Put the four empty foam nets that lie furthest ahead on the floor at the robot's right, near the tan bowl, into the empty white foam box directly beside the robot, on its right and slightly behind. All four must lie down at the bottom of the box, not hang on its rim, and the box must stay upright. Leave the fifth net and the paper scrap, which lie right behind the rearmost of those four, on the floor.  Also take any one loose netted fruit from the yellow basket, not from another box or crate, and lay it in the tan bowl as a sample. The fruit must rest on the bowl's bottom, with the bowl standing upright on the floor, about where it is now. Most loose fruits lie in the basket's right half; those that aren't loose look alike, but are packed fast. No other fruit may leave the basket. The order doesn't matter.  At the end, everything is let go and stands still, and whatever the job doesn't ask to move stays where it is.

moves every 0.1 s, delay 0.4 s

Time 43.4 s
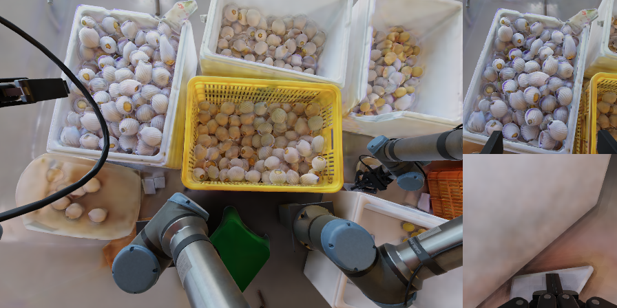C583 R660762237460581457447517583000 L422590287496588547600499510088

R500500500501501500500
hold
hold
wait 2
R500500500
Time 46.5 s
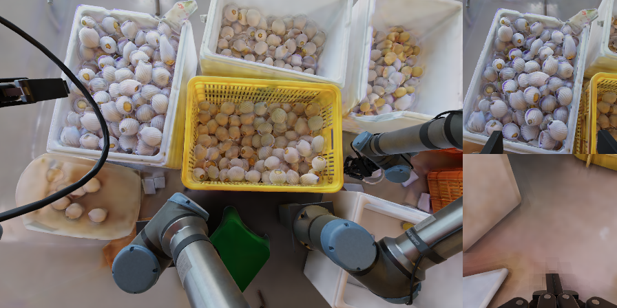C583 R648765257457585470455508589000 L422590287496588547600499510088

R500503515502501500500
R501504509
R501504508
R501504508501501501500
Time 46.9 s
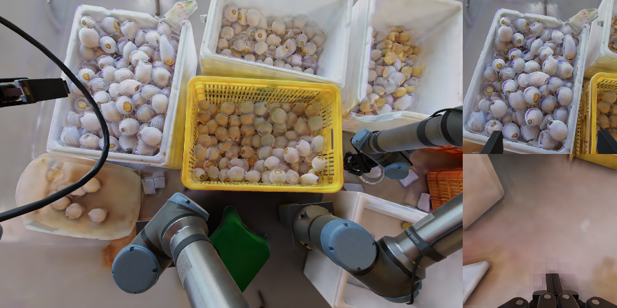C583 R648765262457586473456506590000 L422590287496588547600499510088

R500503509
R500503508501501501500
R501503507501501500500
R502504508
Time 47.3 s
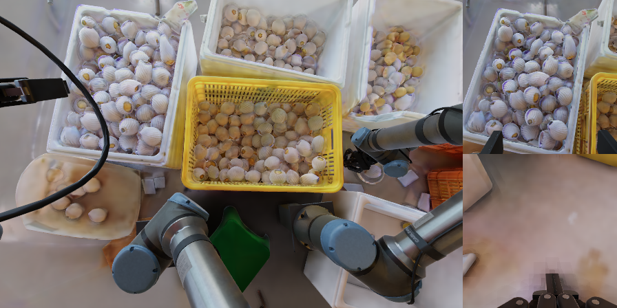C583 R648766266457587475457504590000 L422590287496588547600499510088

R501504506
R501504506
R501503506501501500500
R502505509
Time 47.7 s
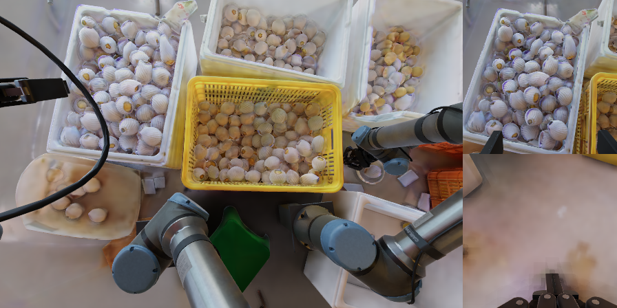C583 R649767269456587477458503591000 L422590287496588547600499510088

R500500500500500500500
R500500500
hold
hold
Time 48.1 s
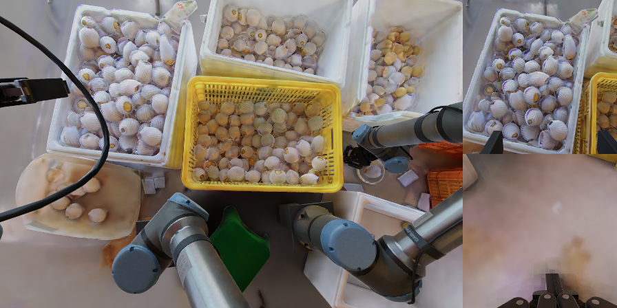C583 R649766270456587477458503591000 L422590287496588547600499510088

hold
hold
R502489495
R504478490499501499500
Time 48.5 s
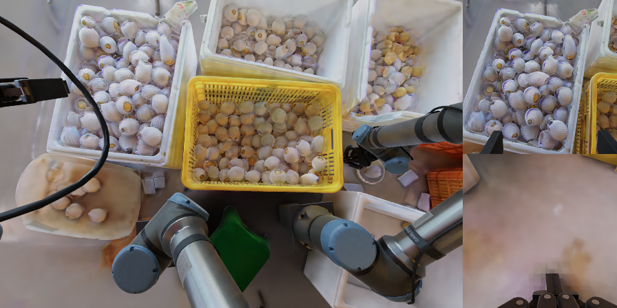C583 R649766270456587477458503591000 L422590287496588547600499510088

R512478474497502498500
R518486462495503497500
R524492453494504498500
R525491454494504498500
R527491456494505498500
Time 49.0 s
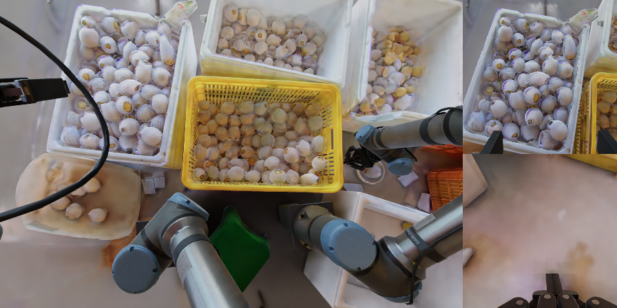C583 R650762268456587477459503591000 L422590287496588547600499510088

R529490458494505497500
R531496458494507498500
R532503459494507499500
R536507462493508499500
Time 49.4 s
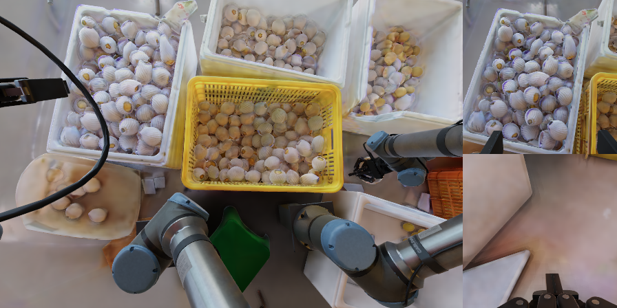C583 R658758252457586473464511593000 L422590287496588547600499510088

R537507465493508500500
R532511474494506500500
R522517480495504501500
R510517489497502500500
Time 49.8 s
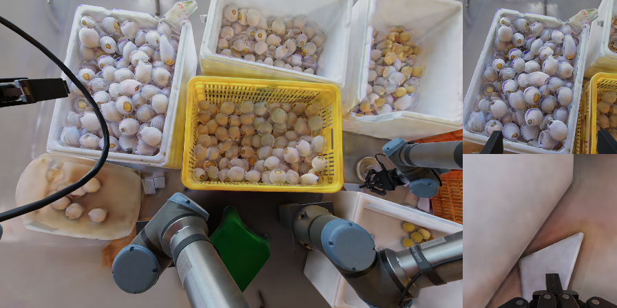C583 R669757237457585470472519594000 L422590287496588547600499510088

R504513493
R499510496
R498511496
R499508498
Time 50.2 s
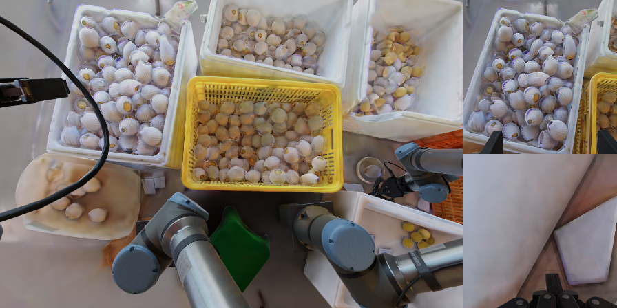C583 R680761228455583467479526594000 L422590287496588547600499510088

R499504499
hold
hold
R499501500500499501500
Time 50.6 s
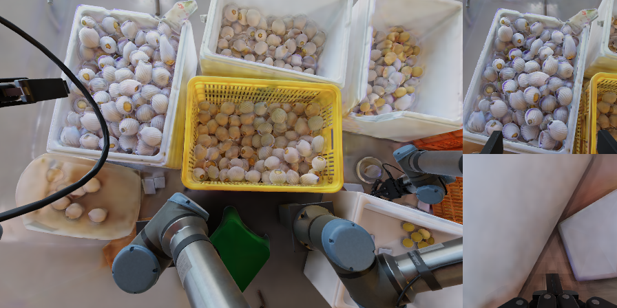C583 R680764227455583467480526594000 L422590287496588547600499510088

R498501500
R497501500
R496501500500499501500
R496501500
R496501500500498502500
R496501500
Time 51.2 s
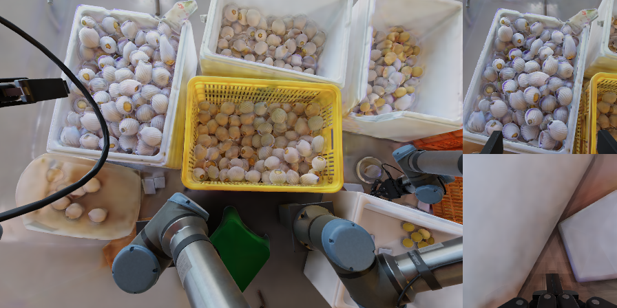C583 R680765227455583467479526594000 L422590287496588547600499510088

R496500500501498502500
R497500501501498502500
R497500500501497503500
R498500500501497503500
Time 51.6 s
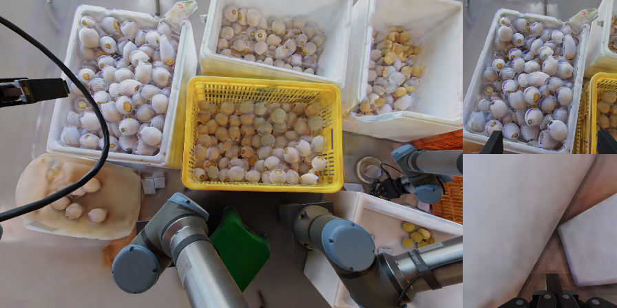C583 R679765227454582467477526594000 L422590287496588547600499510088

R498500501501497502500
R497500501501498502500
R497500501501498503500
R496500500501497503500
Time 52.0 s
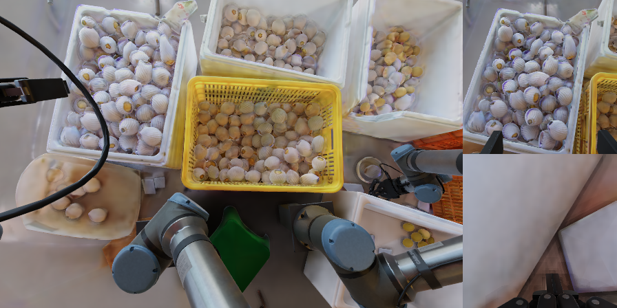C583 R678765227453581466474524594000 L422590287496588547600499510088

R497500500501497503500
R497500500501497503500
R497500500501497503500
R497501501501497503500
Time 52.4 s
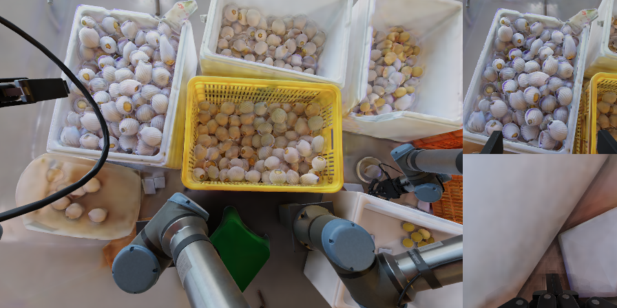C583 R677765227452581466471522593000 L422590287496588547600499510088

R497501500501498502500
R497501500500498502500
R497500501501498502500
R497500500500498502500
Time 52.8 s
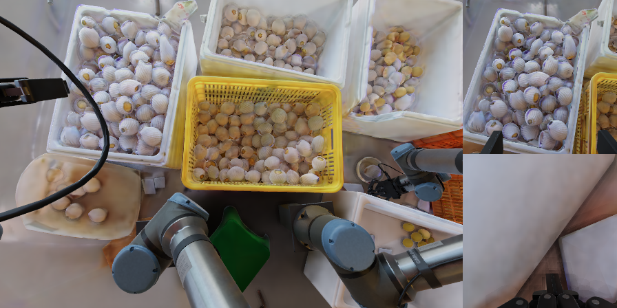C583 R676765227450579465467520592000 L422590287496588547600499510088

R498500501
R498500501500499501500
R497500501
R497500501
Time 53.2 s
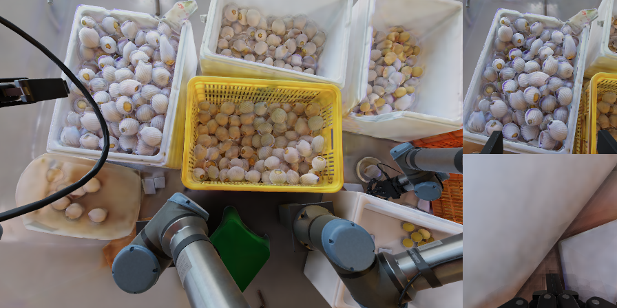C583 R675765227449578464464518591000 L422590287496588547600499510088

R496500500501499501500
R497500501
R497500501
R498500501
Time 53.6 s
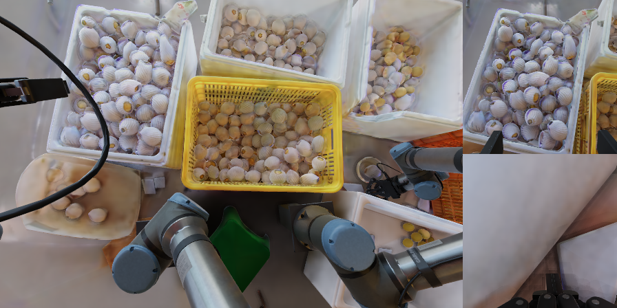C583 R674765228449578464463518591000 L422590287496588547600499510088

R498500501
R497500501
R497500502500499500500
R497499501
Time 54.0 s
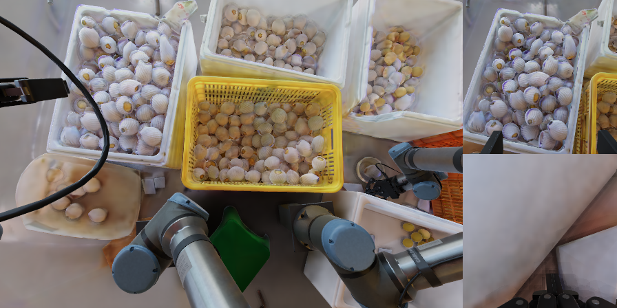C583 R673765228449578464462517591000 L422590287496588547600499510088

R498499501
hold
R500499502
R499499502501499500500
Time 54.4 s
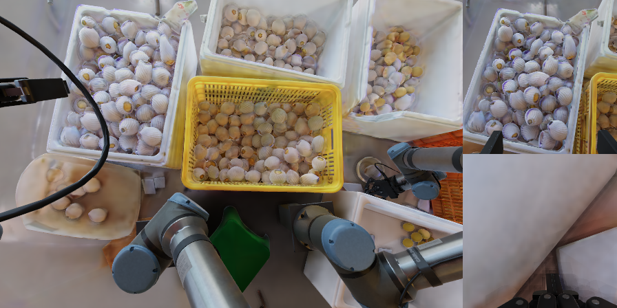C583 R672765228449578464461517591000 L422590287496588547600499510088

R498499502
R498499502
R498499502
R498499502
R498499502501499500500
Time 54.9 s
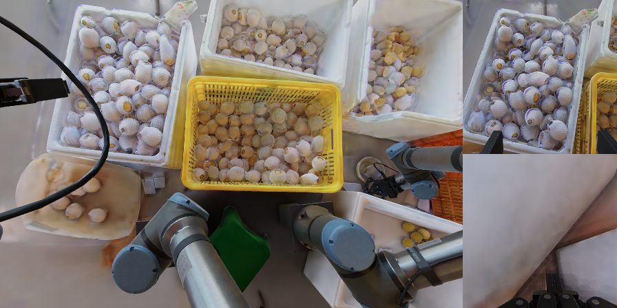C583 R671765228449578464461517590000 L422590287496588547600499510088

R499499502
R499499502
R499499502
R498499503
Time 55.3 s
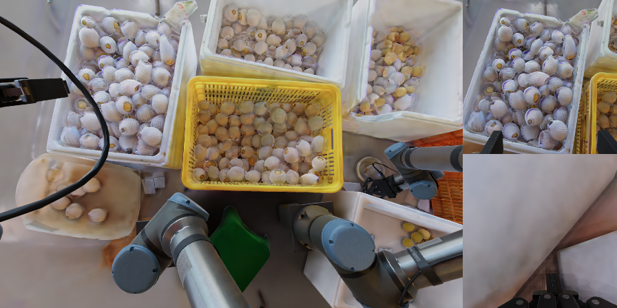C583 R670765228449578464460516590000 L422590287496588547600499510088

R498499503501499500500
R498498502
R499498502
R499499502
